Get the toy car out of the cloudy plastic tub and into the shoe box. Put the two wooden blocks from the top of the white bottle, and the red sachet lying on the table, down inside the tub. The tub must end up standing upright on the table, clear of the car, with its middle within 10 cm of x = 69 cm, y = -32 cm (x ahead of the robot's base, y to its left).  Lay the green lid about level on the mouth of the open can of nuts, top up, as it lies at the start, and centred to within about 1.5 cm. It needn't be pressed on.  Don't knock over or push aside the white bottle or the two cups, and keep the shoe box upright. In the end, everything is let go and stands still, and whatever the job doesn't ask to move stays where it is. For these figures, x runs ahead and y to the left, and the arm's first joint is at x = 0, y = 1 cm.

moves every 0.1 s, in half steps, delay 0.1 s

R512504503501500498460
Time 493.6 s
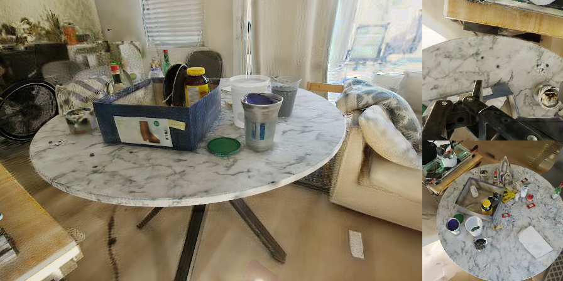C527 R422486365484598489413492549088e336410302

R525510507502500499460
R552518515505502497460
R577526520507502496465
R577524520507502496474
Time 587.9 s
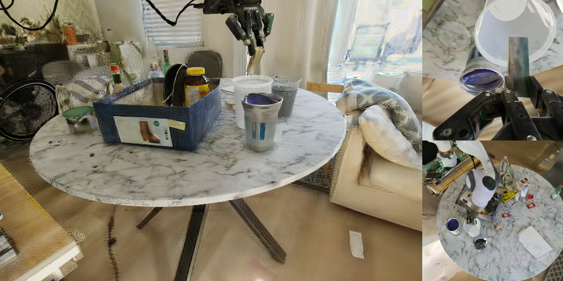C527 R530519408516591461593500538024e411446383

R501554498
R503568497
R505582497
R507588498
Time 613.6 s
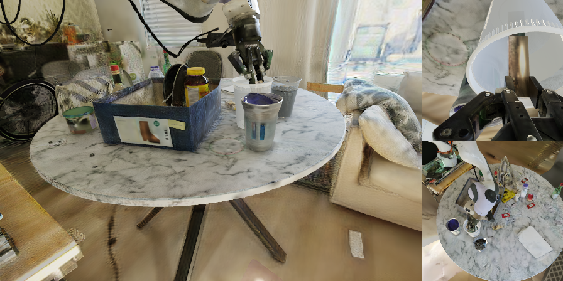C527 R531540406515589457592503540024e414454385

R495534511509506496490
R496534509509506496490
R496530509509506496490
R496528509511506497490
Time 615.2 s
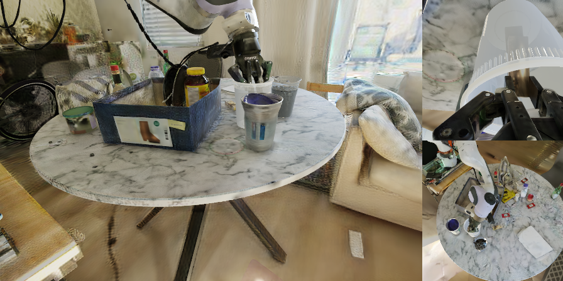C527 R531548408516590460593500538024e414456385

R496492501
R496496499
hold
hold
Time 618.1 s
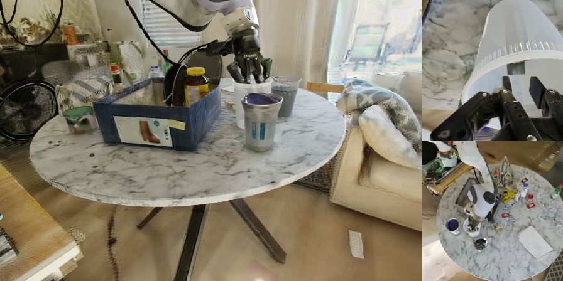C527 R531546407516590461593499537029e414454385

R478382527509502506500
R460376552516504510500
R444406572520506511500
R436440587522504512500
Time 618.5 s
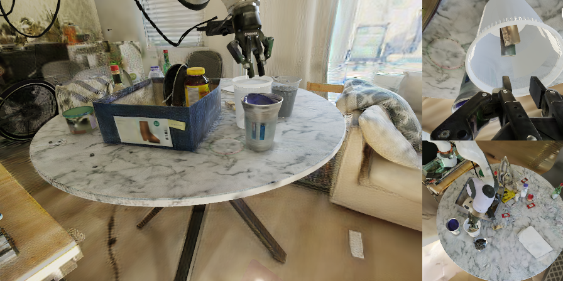C527 R530531411516592465593498536029e412449383

R435470591519504513500
R448490565512504509500
R452498566510506509500
R451500570511510507500
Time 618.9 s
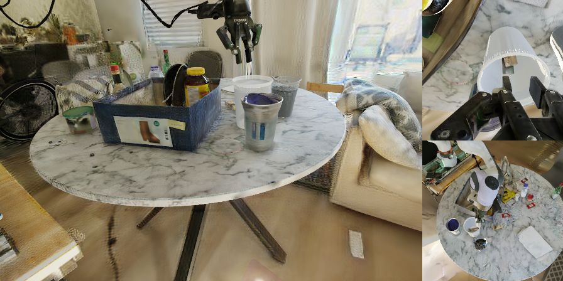C527 R523526423512596473593499537029e410445383

R445498583513510507500
R456494565509510506500
R455498569509510506500
R454504573509510506500
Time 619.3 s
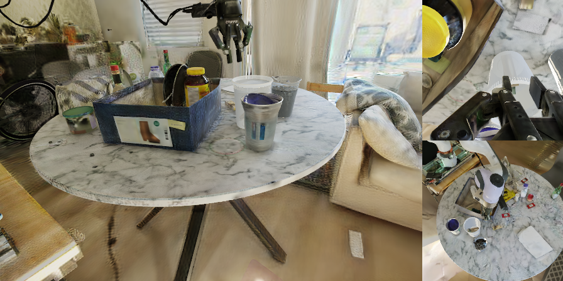C527 R517526433509597479593499536029e409446385

R452510583509510504500
R461510564507510504500
R460518566505510503500
R459524570507510504500
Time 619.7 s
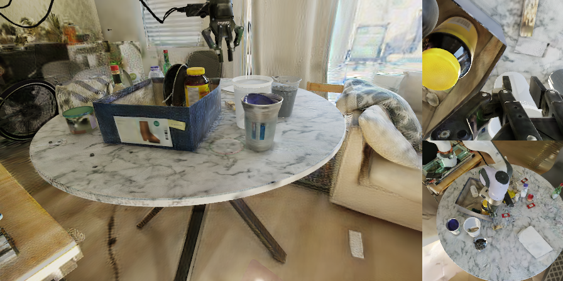C527 R511527443507598483594499535029e407446387

R457530580507510504500
R467524564505508503500
R466530566506508502500
R464536569508508502500
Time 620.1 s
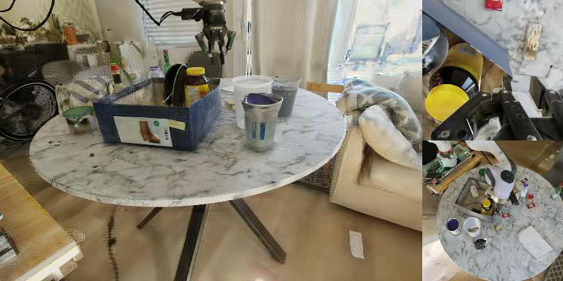C527 R505531452504599487594500534029e406448389

R459542578510508503500
R469532562506508500500
R469540562506508500500
R466548561508510500500
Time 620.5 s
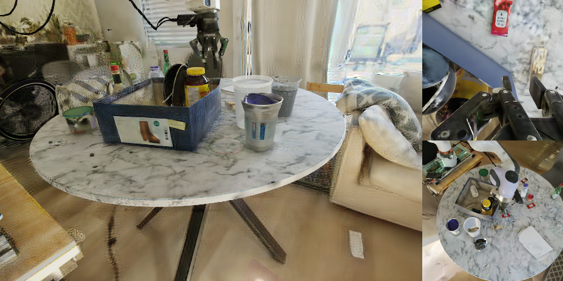C527 R499536460502599490594501533029e405451391

R462554567512510501500
R470546552508508500500
R473550539508508502500
R478550527508510502500
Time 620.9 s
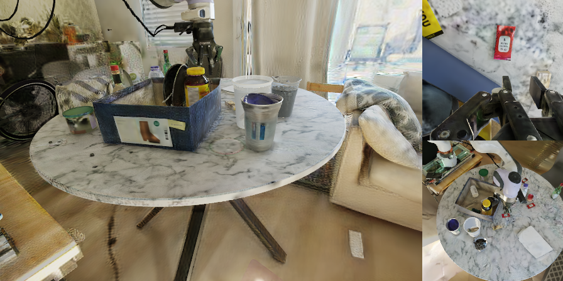C527 R494543468502600494595500532029e404453393

R482548522510510503500
R483544518508510502500
R481538516508508502500
R484530514506508502500
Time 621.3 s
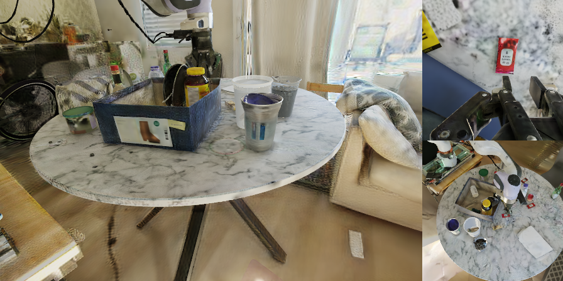C527 R492549470501600497595500531029e404455394

R484526512506508502500
R487524509504508501500
R489524510502506501500
R490524508501506502500
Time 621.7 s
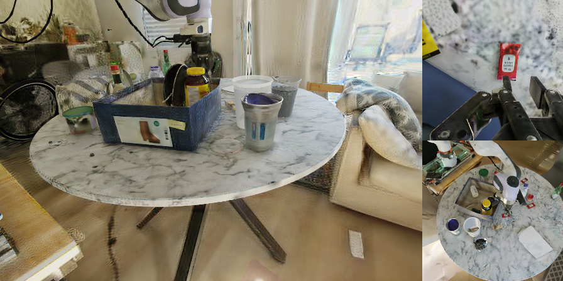C527 R492552471501600499595500530029e404455394

R491524510502506501500
R491518510502506501500
R493512511502506501500
R492508508502506501500
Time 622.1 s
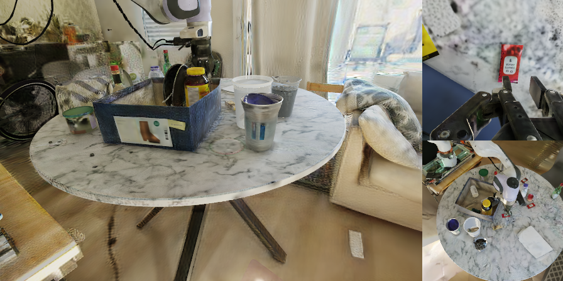C527 R491555471500600499595500530029e404456395

R493506511502506501500
R493506511502506501500
R492506508502506501500
R494506509502506501500
R495504505
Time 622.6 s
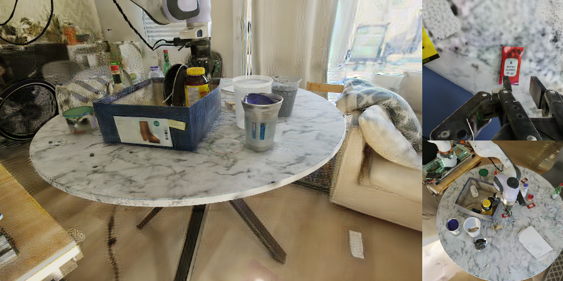C527 R491555471500600499596500529029e404456395

R498504501
hold
hold
hold
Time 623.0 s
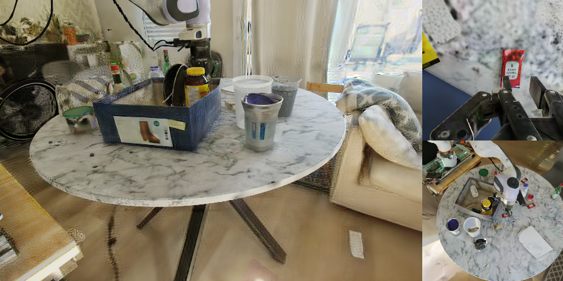C527 R490556472500600500596500528029e404457395

hold
R501504498500500500515
R499510498499502502515
R499526498499502502512
R499540496
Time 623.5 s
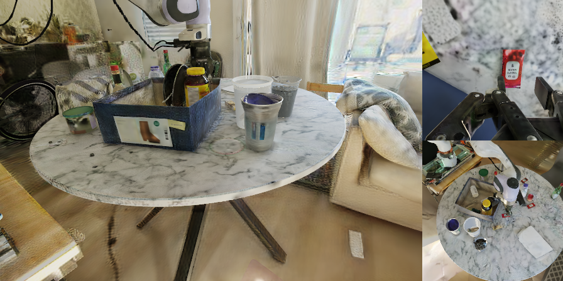C527 R490557472500600500596500527043e404457395

R501550498
R502554499
R502544501
R504534501
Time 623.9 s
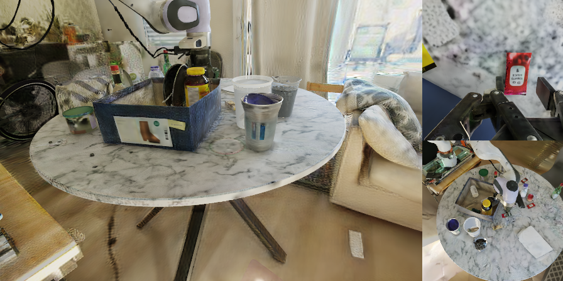C527 R490563471500600499596501527045e404460396

R506526502
R505514503
R505510503
R507508504
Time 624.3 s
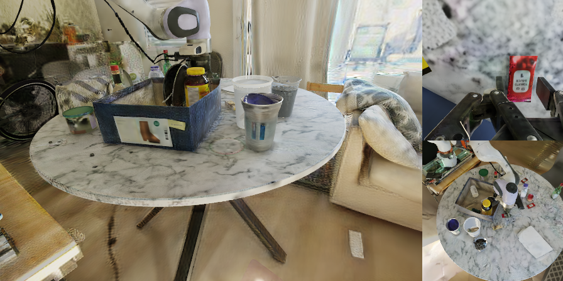C527 R489568471500600499596501526045e405462396

R507510504
R507512504
R507514504
R507514506
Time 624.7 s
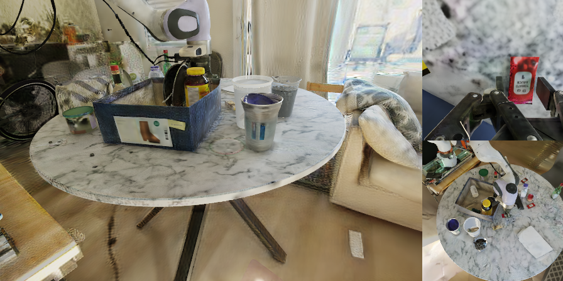C527 R489569470500600499596501526045e405462396

R507512506
R507512506
R507510506
R507510506
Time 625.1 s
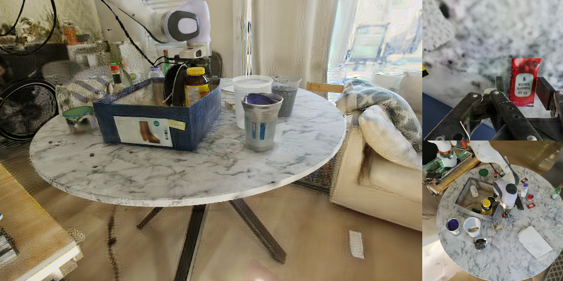C527 R489570471500600499596501526045e405463396

R507510506
R507510506
R507510506
R507510506
R507510504
R507510504
R505510503
R504508501
R502508501
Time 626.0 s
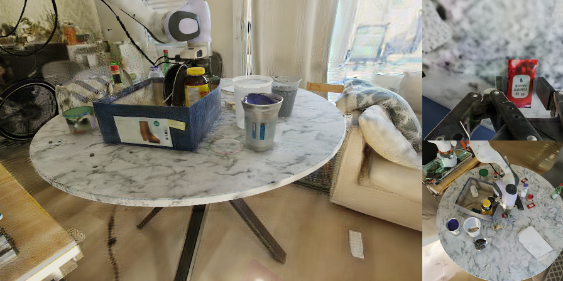C527 R490570471500600500597500526045e406464396

R500508500
R501508498
R499508498
R497508497
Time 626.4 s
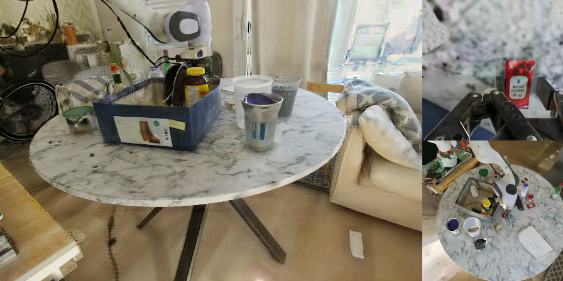C527 R491570472500600500596500526045e406464396

R497508495
R495508495
R495508495
R495506495498500501460
R495504495497500503460
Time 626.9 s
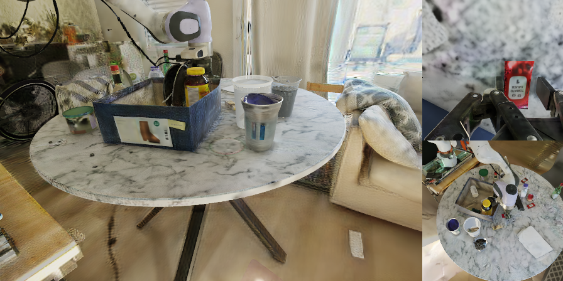C527 R491570472500600500596500526043e406465396

R495504495497500503460
R489506493497500503468
R487504493497500503472
R487504493497500503473
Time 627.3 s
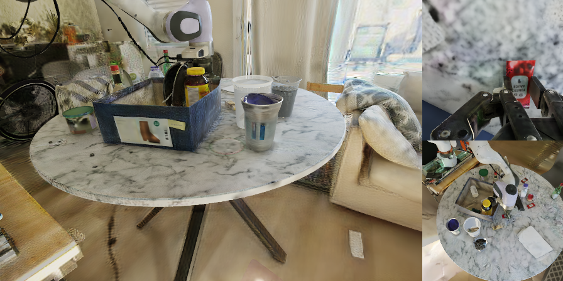C527 R492570472501600501597499526028e406465396

R487504493497500503473
R487504493
R487504493
R487504493
R487504493
R487504493
R487504493
R487504493
R487490493
R487478493
R487442493
R487406493
R497364489
R506330485497502503490
R507358481
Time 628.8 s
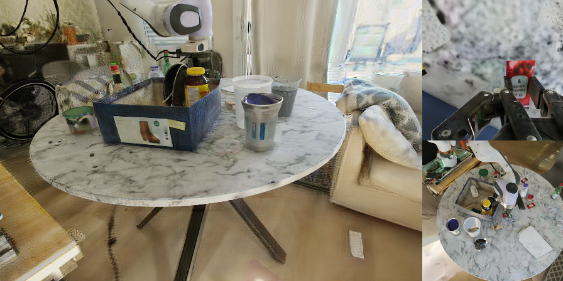C527 R492563473500600501597500526027e406462395

R526364465
R544374449496504501490
R563382425494504498490
R575386408
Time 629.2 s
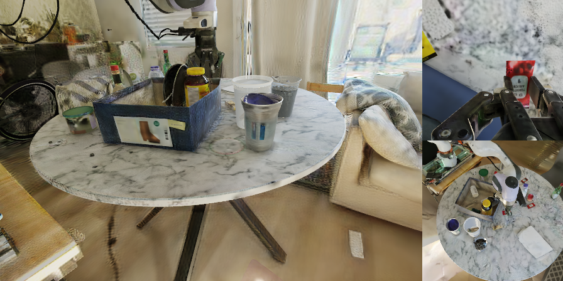C527 R496545470499600502597501524027e407456392

R567400402
R554414402496498501490
R541424407
R530432409
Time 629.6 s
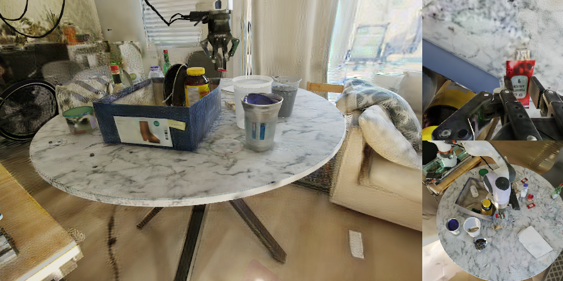C527 R509535458500600503598500521027e412453387

R523434405496496501490
R518438399
R513442392
R512446389498496501490
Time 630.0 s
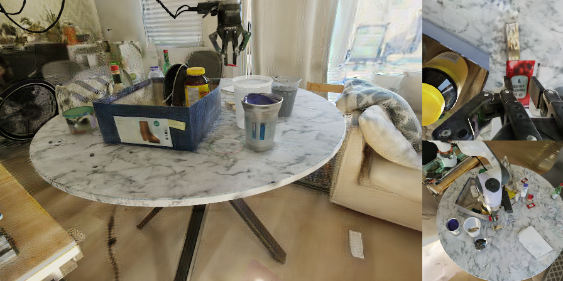C527 R516530447500600502598499520027e414450382

R510450389
R512460389
R515466392498498501490
R516474397
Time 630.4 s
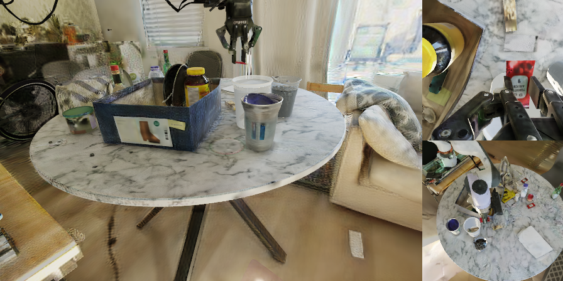C527 R521527433500600502598500520026e415446378

R508476421
R504482435
R503486447
R502488451
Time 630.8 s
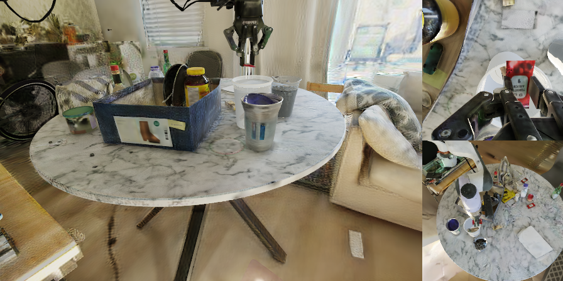C527 R526528422499600501598501519026e417444375

R502486453
R503486457
R501484463
R499486471
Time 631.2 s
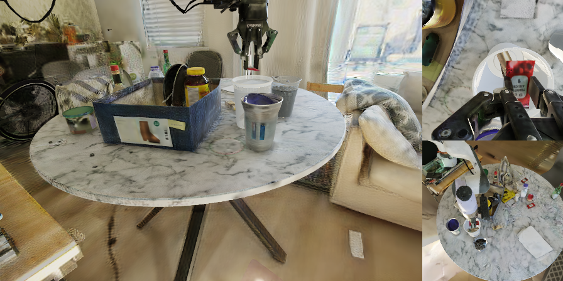C527 R528529417499600501598501519026e418444373

R498490475
R497494479
R497496481
R496494483
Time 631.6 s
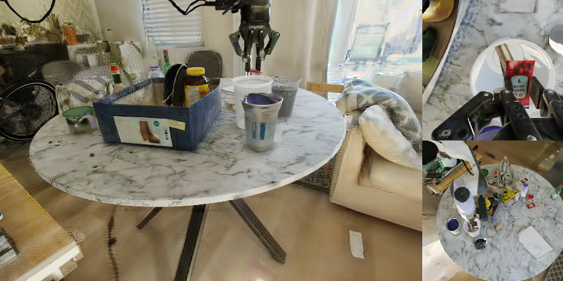C527 R529531415499600501598501519026e418444373

R496490484
R495486486
R495482488
R494480490
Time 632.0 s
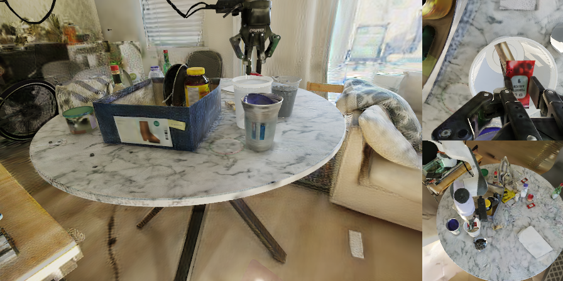C527 R529532414499600501598501519026e418445373

R492480490
R490482491
R489484495
R490490499
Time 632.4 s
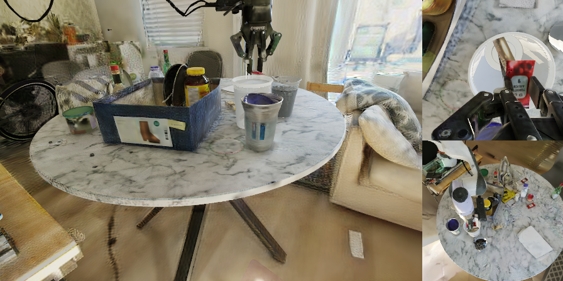C527 R529530413499600501598500521026e418444372

R491496502
R495502503
R499506502
R502504501
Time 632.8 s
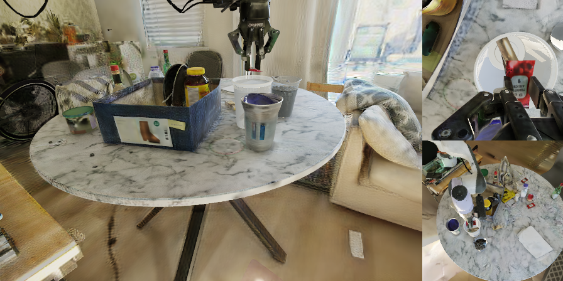C527 R528529413499600501598501521026e417441372

R504502499
R506500500
R506500502
R504500501
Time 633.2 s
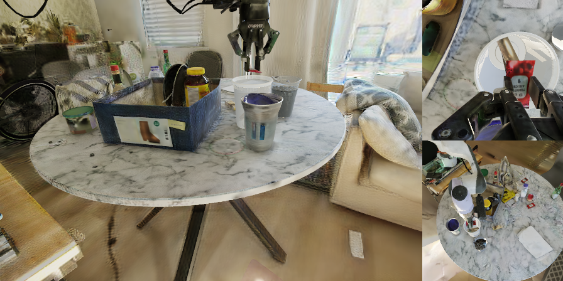C527 R528529413499600501598501521026e417441372

R503500503
R503500503
R503500503
R503500503
R503500503
R503500503
R503500503
R504502501
R504502501
R502504501
R502504501
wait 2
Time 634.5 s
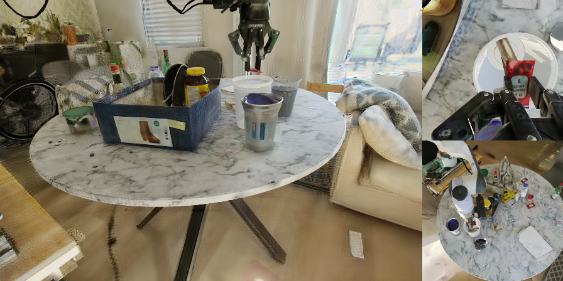C527 R528530413499600501598500521026e417442372

hold
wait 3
R501504498
R500510500
R500526500
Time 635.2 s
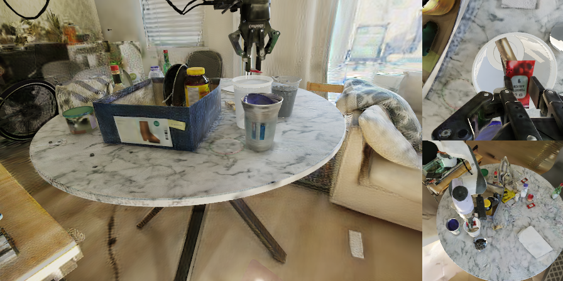C527 R528530413499600501598500521026e417442372

R499542502
R499554502
R501558502
R499554502
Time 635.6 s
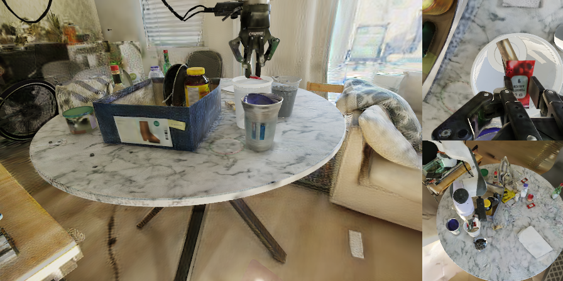C527 R528535413499600500598501520026e418444373

R497540503
R497532503
R495524503
R495522503
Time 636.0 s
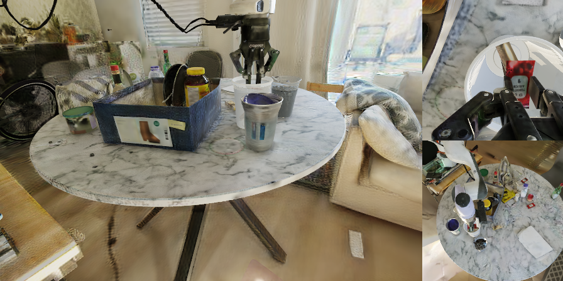C527 R529542413499600500598501520026e419447374

R495522503
R494522500
R494522500
R494522500
